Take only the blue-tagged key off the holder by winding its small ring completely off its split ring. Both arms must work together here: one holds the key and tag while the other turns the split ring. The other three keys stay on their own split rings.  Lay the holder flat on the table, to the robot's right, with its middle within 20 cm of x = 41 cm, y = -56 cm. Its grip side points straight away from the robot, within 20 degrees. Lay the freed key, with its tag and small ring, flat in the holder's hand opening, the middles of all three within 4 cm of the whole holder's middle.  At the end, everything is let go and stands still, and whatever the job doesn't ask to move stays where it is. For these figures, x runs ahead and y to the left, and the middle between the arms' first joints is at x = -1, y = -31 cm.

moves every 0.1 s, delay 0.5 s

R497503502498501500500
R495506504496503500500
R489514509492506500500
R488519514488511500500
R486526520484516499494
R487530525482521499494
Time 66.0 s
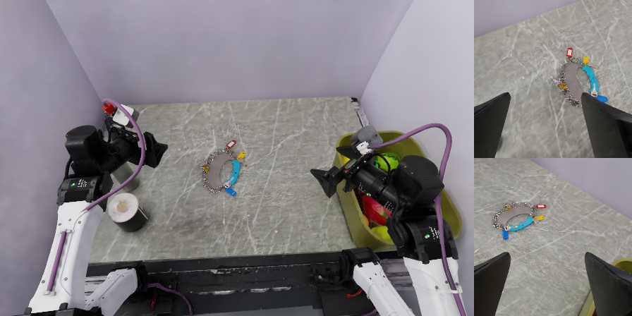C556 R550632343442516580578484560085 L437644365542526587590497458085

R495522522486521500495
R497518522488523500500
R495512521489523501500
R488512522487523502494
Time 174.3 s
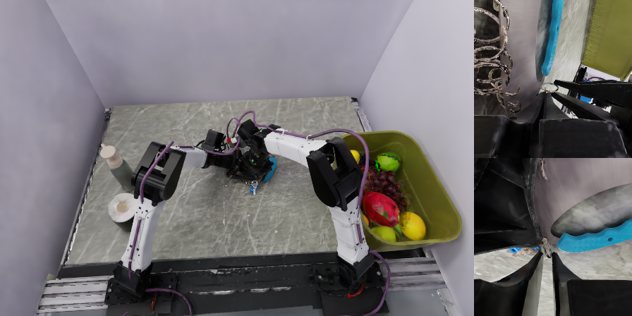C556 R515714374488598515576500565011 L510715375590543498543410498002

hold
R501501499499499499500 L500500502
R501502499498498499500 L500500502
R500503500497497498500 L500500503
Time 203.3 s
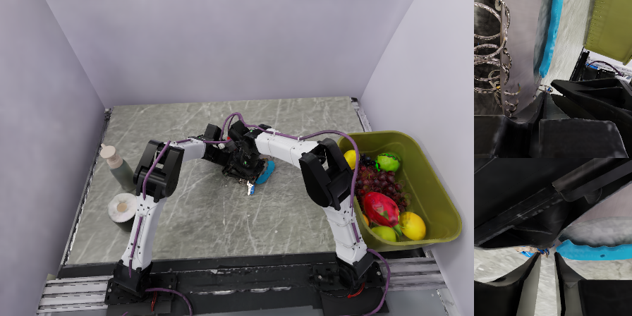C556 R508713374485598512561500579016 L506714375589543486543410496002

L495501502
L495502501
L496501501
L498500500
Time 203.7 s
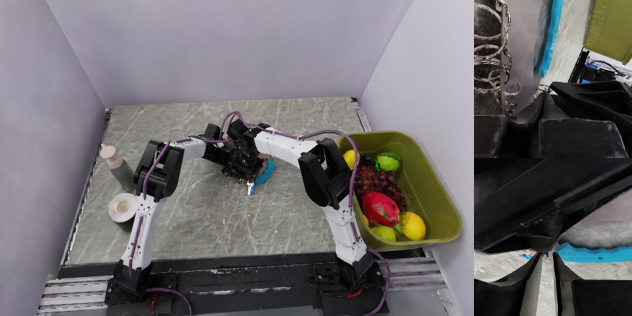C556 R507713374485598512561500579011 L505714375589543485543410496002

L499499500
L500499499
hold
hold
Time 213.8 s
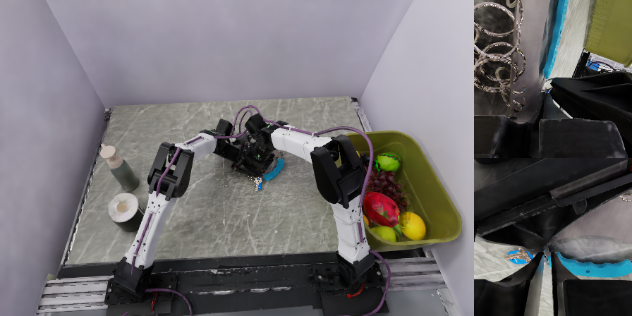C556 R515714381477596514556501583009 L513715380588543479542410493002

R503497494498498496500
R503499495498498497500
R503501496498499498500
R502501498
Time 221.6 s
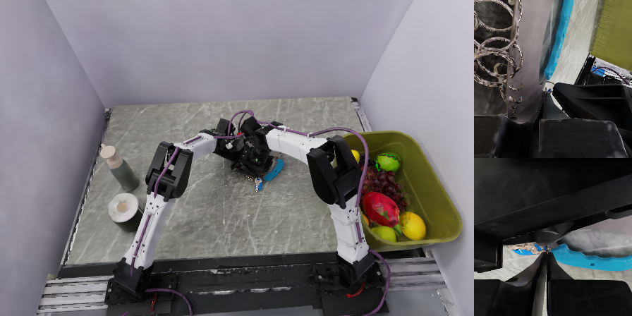C556 R516714377483598510549499587002 L513715379586549483548413492002

R497497503501499503498 L498497501496497500499
R497496503502499503498 L497497501495497500499
R496495504502499504498 L496496501495497500499
R497495504502499503498 L497496501496497499499
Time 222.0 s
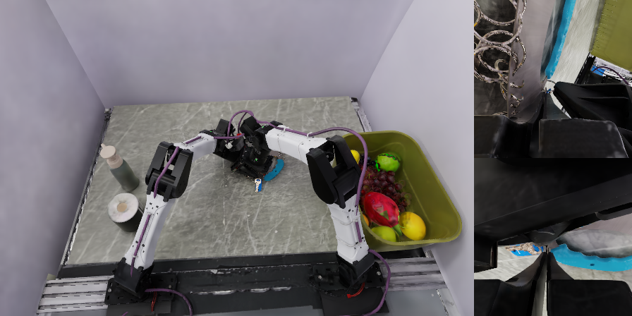C556 R516714377483598510549500587002 L513716378585549482549413495002

R497496504502499503498 L497497501496498499499
R497496504503499503498 L498496502497498499499
R498496505503499502498 L499496502
R498496505503499502498 L499496502
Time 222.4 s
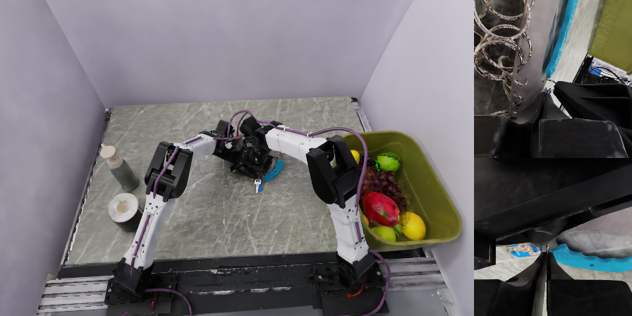C556 R516714377482598510549500587002 L513716378585549482549413498002

R498496505503499502498 L499497502
R499496504502499502498 L499497501
R499496502
R500496501
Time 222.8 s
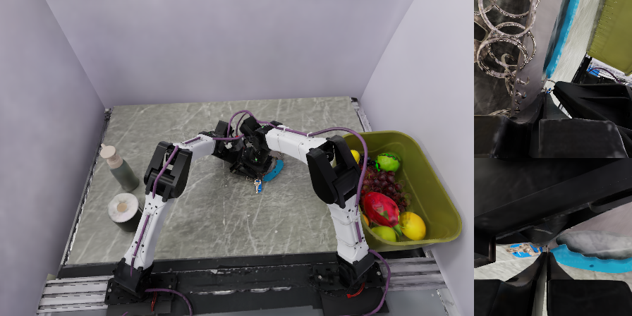C556 R515714377481598509549501587002 L512716377586549483549413500002

R500496501
R500496500
R501496500
R500496500
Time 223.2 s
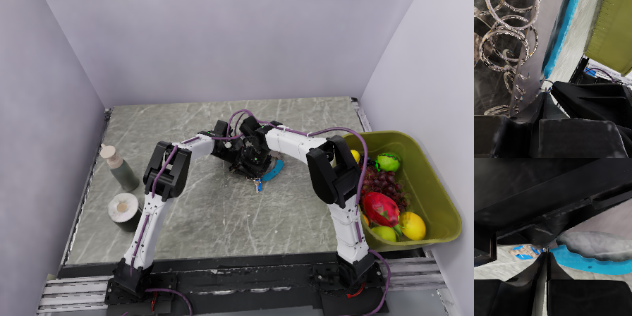C556 R514714378480597510549501587002 L512715378586547483548413502002

R501496500
R500497500
R501497500
R500497500
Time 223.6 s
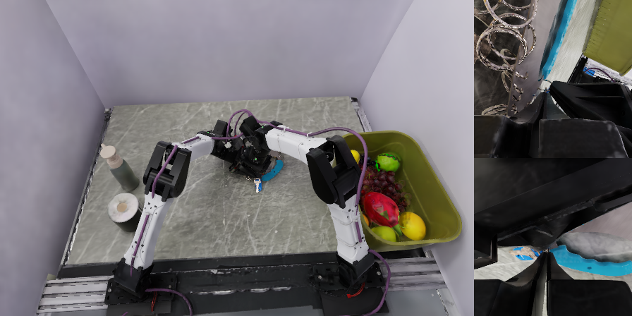C556 R514714378479597510548501588002 L512715378586547483548412502002

R500498500
L501502499
L500502499
L500502499
L500502500
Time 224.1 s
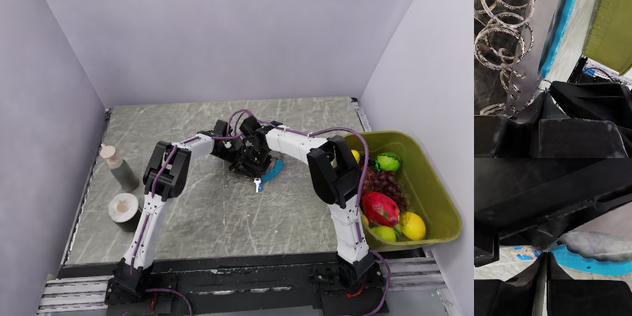C556 R514714378479597511548501588002 L512714378587547483548412502002

L500502500
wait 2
L500503499
L499503499
L498504499
L498505498
L498506497
L498507496
L498505498
R499499502 L499503499
R499499503 L499502500
R499499503 L499502499
R499499503 L499502499
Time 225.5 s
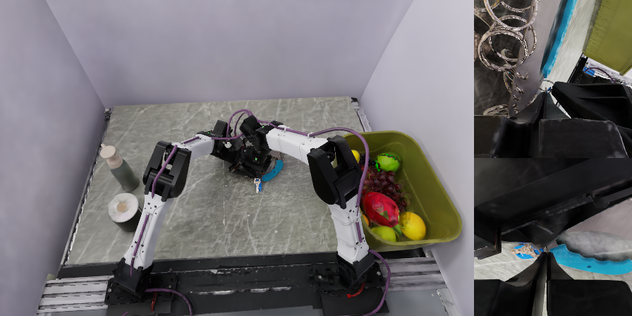C556 R514713377479597510548502588002 L511715377586547483548412502002

R499499503 L499502499
R499499503 L499502499
R499499503
R499499502
R499499502
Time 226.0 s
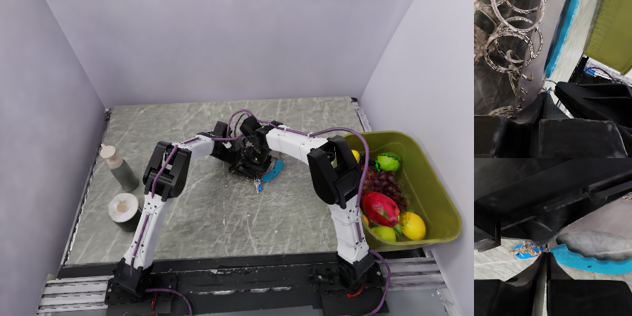C556 R514713377479597510548502588002 L511716377586547483548412502002

R500499502
R500499502
R500499502
R500500502
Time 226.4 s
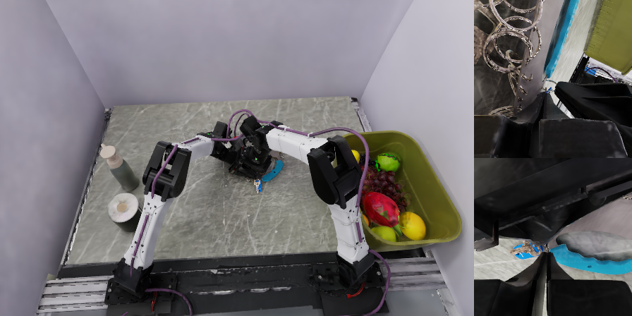C556 R514713377479597510548502588002 L511716377587547483548412501002

R500499502
R500499502
R500499502
R500500502
R500500502
R500500502
R500500502
R500500502
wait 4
R500500502503500503498
R500500501505500506498
R500500501507500509498
R501501501507500511498
R501501501506500512498 L500500499
R501501502506500513498
R501500502506500513498
R501500502506500513498
R500500502505500509498
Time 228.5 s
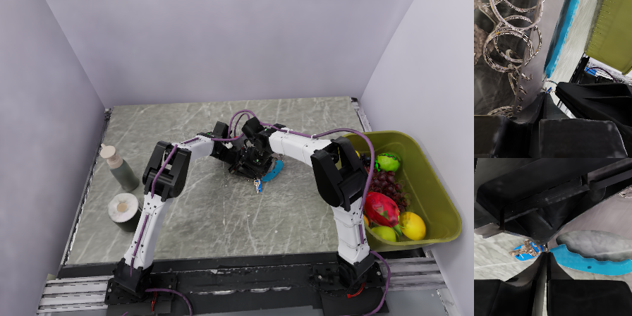C556 R514713377472595516548500588002 L511716377587547483548412501002

R500500502503499506498
R500500503502499503499
R500500502501499503498
R500500502501499503498
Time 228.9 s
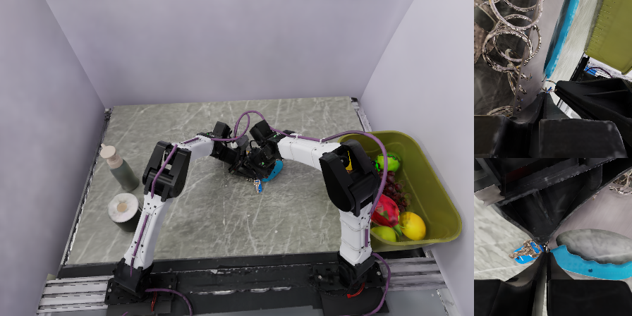C556 R514713377461590521548501588002 L511716377587547483548412501002

R500500502
R500500502
R500500502
R500500502
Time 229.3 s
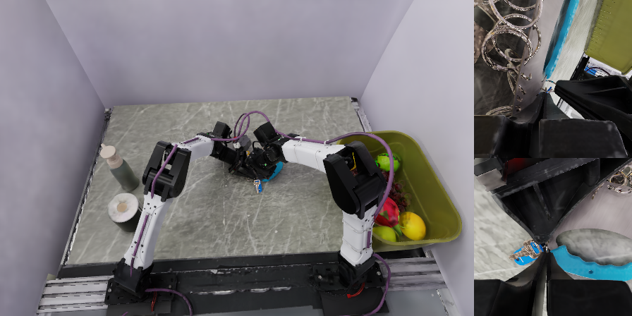C556 R514713377460589522548500588002 L511716377586547483548412501002

R500500502
R500500502
hold
hold
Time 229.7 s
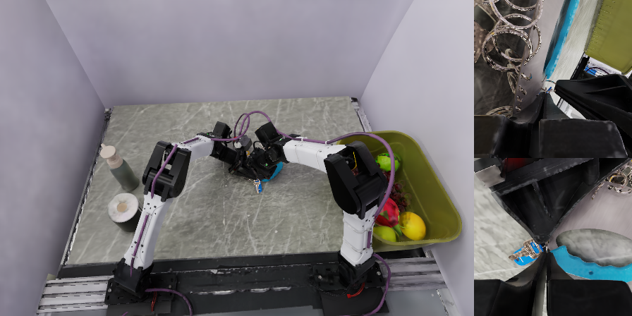C556 R514713377458588521548502588002 L511716377586547483548412501002

hold
hold
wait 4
R501501501501501501498 L499500500
R501500501502501502498 L498500500
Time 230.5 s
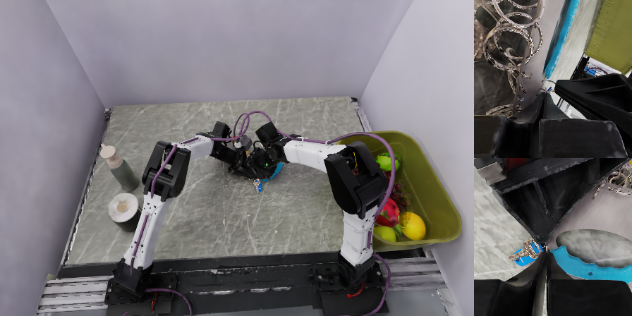C556 R514713377457588522547501588002 L511716377586547483548412502002

R501500500502501503498 L497500500
R501500500502501504498 L497499499
R501500500503501506498 L498499499
R501500500504501508498 L498499498
R501500500505501509499 L498500499
R501499500505501509498 L498500499
R501499501505501510498 L498500499
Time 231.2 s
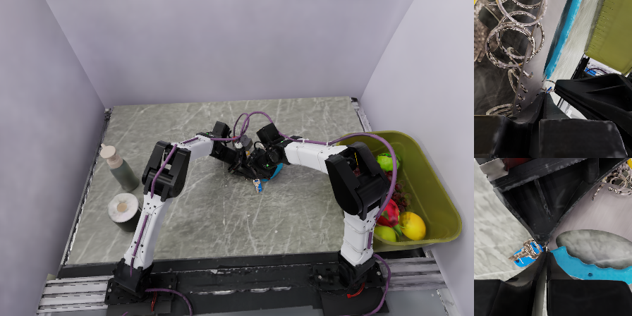C556 R514713377455586524547501588002 L511716377586548483548413502002

R500499501504501510498 L498500499
R500499501503501507498 L498500499
R500499501501501504499 L498501499
hold
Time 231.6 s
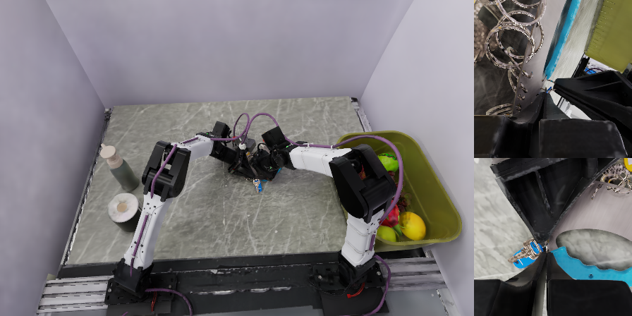C556 R514713377448581528547500588002 L511716377586548483548413502002

hold
hold
hold
hold
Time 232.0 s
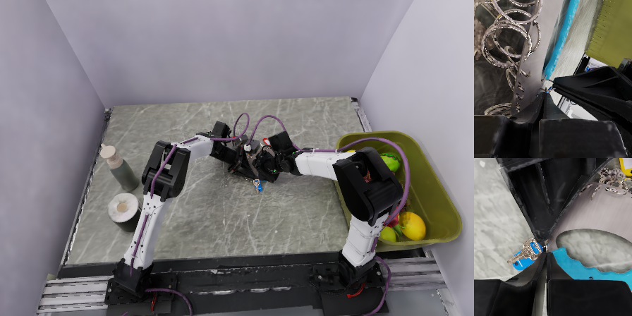C556 R514713377442575530546500589002 L510716377586548484548412501002

hold
hold
hold
R501500501501501502499
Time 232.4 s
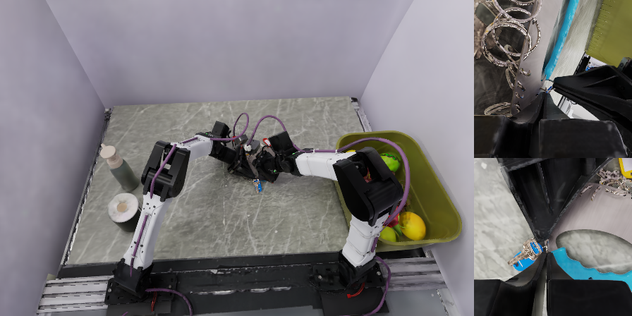C556 R514713377441575530546500589002 L510715377587547483548412500002

R502500501502501503499 L499502500
R502500501503501505498 L499503500
R502500501504500505498 L499503500
R501500501504500505498 L499504500
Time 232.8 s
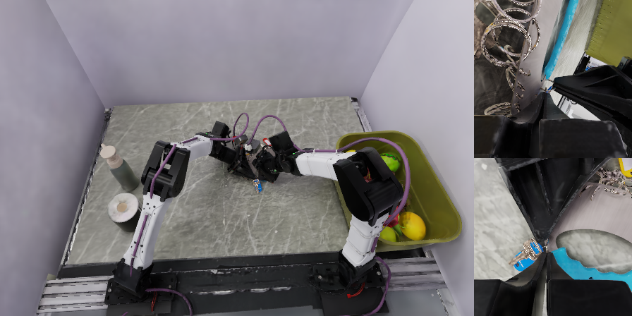C556 R514713377441575530547501588002 L510715377587547483548412500002

R501500501504500505499 L498505500
R501500502504501505498 L498506501
R501500502504501505499 L498506500
R501500502503501504499 L498506501
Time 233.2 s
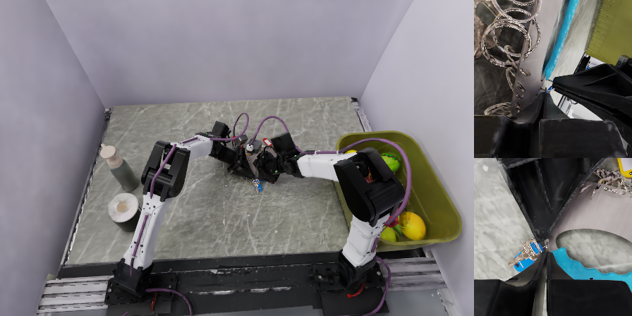C556 R514713377438571532547502588002 L510715377587547483548412500002

R501500502 L498506501
R501500502 L498507501
R501500502 L498507501
R501500502 L498507500
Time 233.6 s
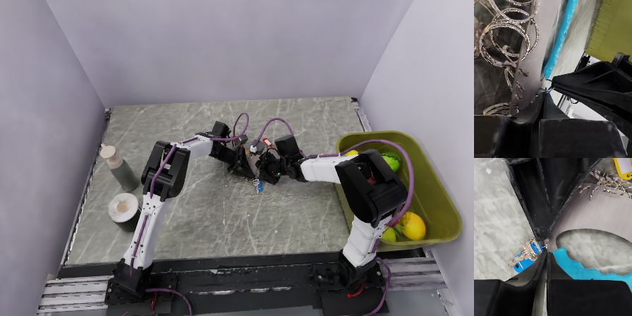C556 R514713376434566534547502588002 L510715377587547483547412500002

L498507501
L498507500
R501500502 L498507500
R501500502501500501498 L498507501
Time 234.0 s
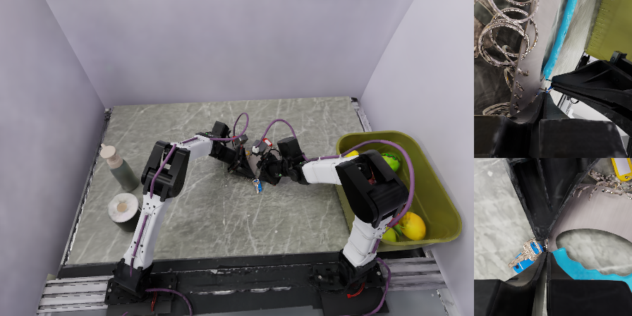C556 R514713376432565535547502588002 L510715377587547483547412500002

R501500502502500502498 L498508501
R501500502502500503498 L498509501
R501500501503500504498 L498510501
R501500501503500504498 L497510501
R501500501503501504498 L497511501
R501500501503501504498 L497512501
R501500501503501504498 L497513501
R501500501502500503498 L497513501
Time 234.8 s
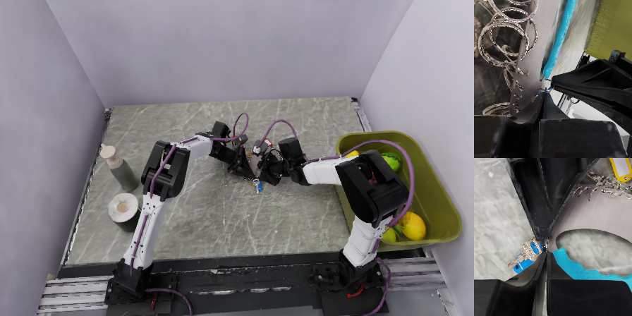C556 R515713376430562536547502588002 L510715377587546483547412500002

L497513500
L497513501
L497514501
L497514501
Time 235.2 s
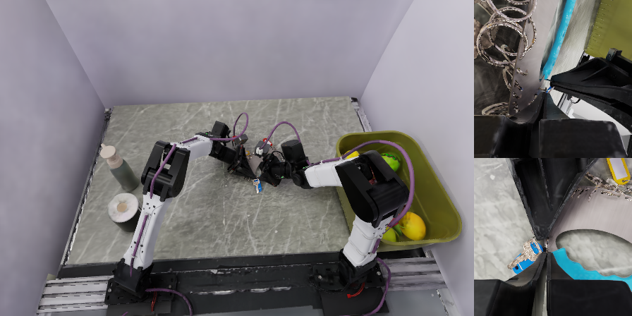C556 R515713376428558538547501588002 L510715377587546483547412499002

L497514501
L497514501
L497514501
L497514501500500502499
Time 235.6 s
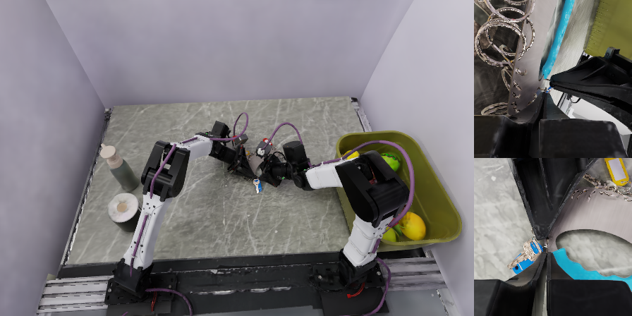C556 R515713376427556538547501588002 L510715377587546483546411499002

L496516501
L496516501502501502499
L496517502
L495518502502501502499
R500500502501501501498 L495519503502501502499
L495520503503501502499
L494520503502501502499
L494521503502501503499
R500500502 L494522504502500503499
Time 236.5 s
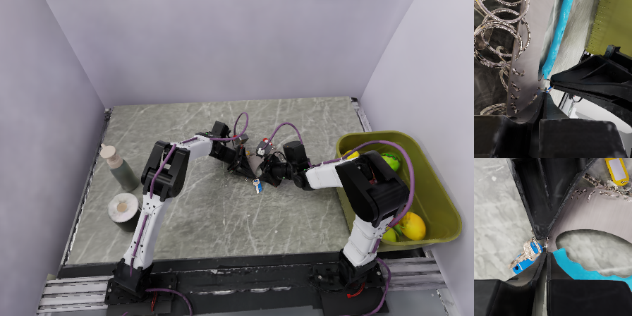C556 R515713376427556538547502588002 L510715377588545483545411496002

L494522504501500503499
L494523503499499504499
L494523503499499504499
L494523503498498504499
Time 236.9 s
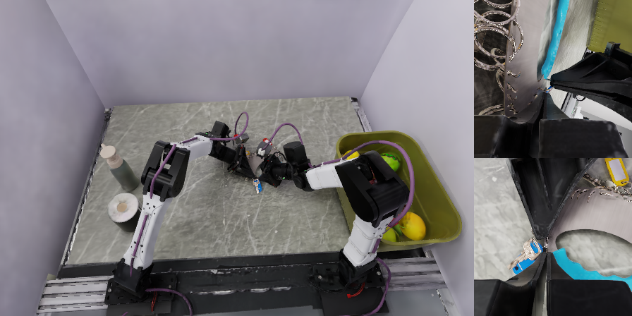C556 R515713376426556538547502588002 L510715377588544482543410490002

L494523503498498505499
L494523503498498505499
L494523503498498505499
L494523503498498505499
